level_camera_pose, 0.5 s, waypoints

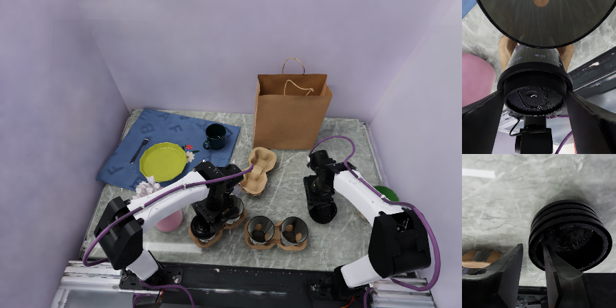R 296 873 367, -1 98 17, 100 0 4, 26. L -77 820 291, 0 100 -1, 67 0 -74, 74. Camera 935, 0 83 56, 100 0 0
R574718342499598517600500504026 L481705323500600499567500426074

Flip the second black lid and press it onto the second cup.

R574719342500599516600499504007 L480705322499600499567500426070
